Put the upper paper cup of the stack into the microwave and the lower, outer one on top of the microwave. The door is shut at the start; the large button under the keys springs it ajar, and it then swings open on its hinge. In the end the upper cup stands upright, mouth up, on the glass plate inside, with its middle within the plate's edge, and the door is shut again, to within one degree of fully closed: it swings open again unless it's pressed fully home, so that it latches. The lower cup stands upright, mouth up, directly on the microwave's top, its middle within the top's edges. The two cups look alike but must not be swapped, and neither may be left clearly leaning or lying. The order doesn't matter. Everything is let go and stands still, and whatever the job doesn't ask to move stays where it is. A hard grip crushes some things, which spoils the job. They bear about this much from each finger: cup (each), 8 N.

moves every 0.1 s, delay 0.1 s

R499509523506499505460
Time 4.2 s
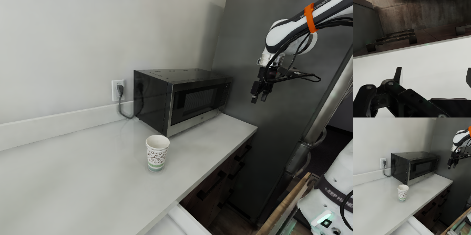C525 R608552429503600497418501442088e637443325

R499518546512499509460
R499528564516498513460
R500535572518498515460
R500537575518497515460
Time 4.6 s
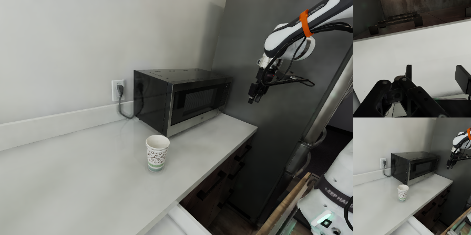C525 R607557444492599511419500442053e634443332

R499537577519497515460
R499533576519497513460
R501524560514498508468
R502522560514498506478
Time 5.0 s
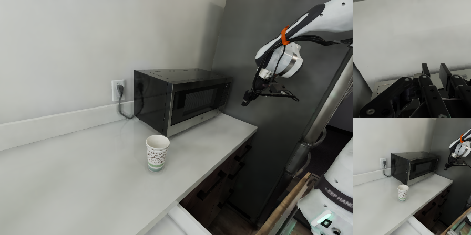C525 R607567463476593528420497441011e627445346

R500514547511498504489
R500516555514498507500
R500513544511498505500
R501518556514498507500
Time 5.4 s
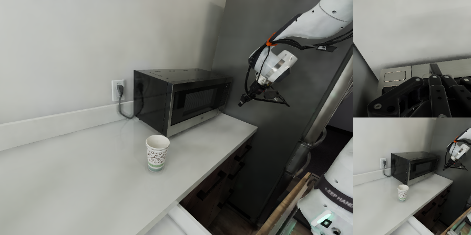C525 R606571475469587537421497439000e621450358

R502523566516498509500
R501528578519498512500
R501524562514497509500
R501517543509498505500
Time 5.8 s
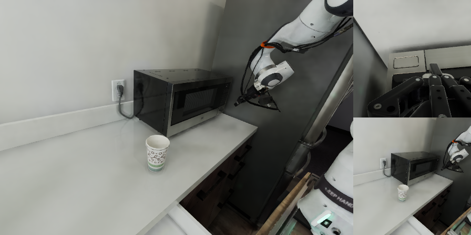C525 R606578491460577549421498439000e618456369

R499507525505498502500
R495498515504498502500
R494494509503498502500
R497494506503499502500
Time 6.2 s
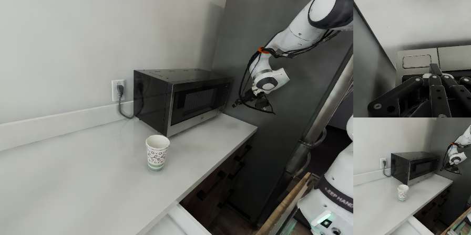C525 R606580496459576551422500438000e617460376

R499497504
hold
hold
hold
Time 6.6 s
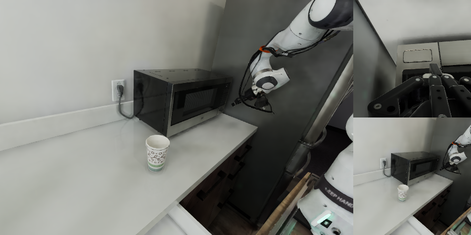C525 R606579497458574553422500438000e617461376

hold
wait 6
R500513511501499500500
R499527522501499501500
R498539532502498502500
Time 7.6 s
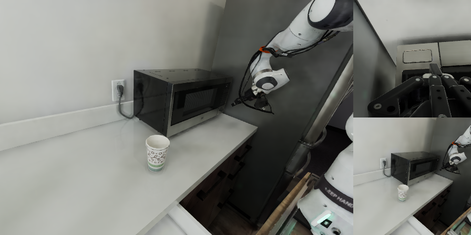C525 R606582499457573553422500437000e617464380

R498548539502498502500
R496547542502498501500
R493542543502498501500
R489529538
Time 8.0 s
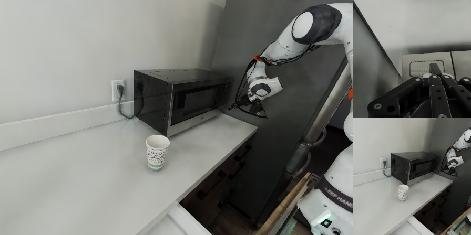C525 R605595509455572553424499436000e616474389

R487517532
R486507526
R486501522
R486499520
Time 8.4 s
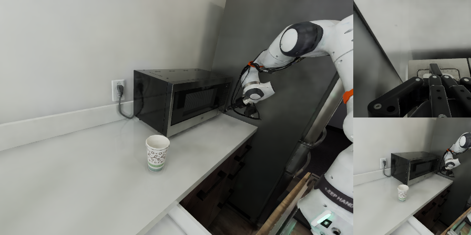C525 R601598515454571553425500434000e615480394

R486500518
R490502513
R493502508
R496502505
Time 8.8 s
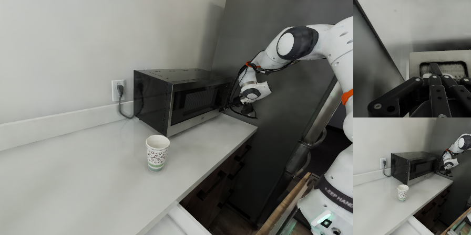C525 R598598519453569554424500435000e614483395

R497501503
R507497493
R517492484
R526487475
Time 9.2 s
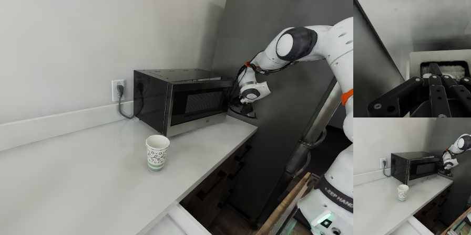C525 R599598519453570554424500435000e614482395

R533481466
R533467459
R530455454498500499500
R525446450497500499500
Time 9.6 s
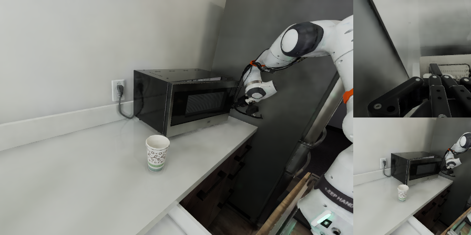C525 R610592514456571555422501437000e617475390

R522441447496501499500
R513455454496501500500
R506471462496501500500
R501487470497500500500
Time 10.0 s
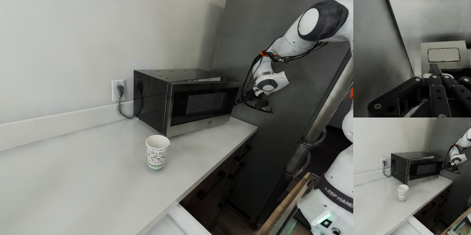C525 R614579507457571556422501438000e620466383

R499498476496500499500
R500501481497500499500
R501500484497500499500
R502497488
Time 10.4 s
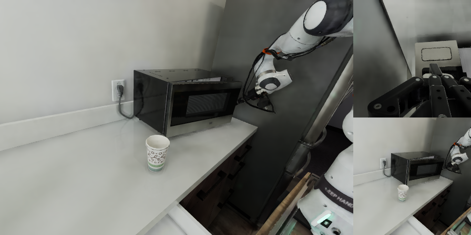C525 R614580504457572554422500437000e620464380

R502495492
R501495496
R501497498
hold
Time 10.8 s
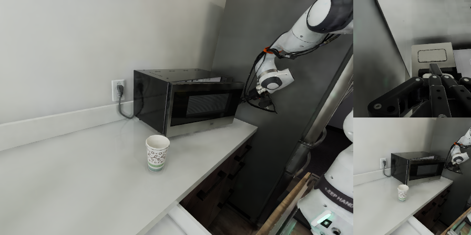C525 R614578501457573553422499438000e620462378

R501502502
R500502502
R500502503
R500502503
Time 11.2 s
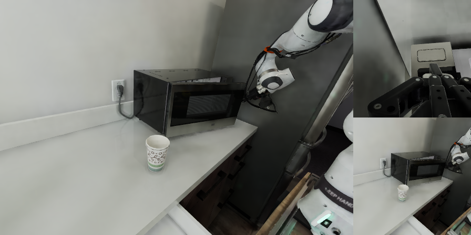C525 R614578501457573553422499438000e620462378

R500502503
R500502503
R500502503
R500502503
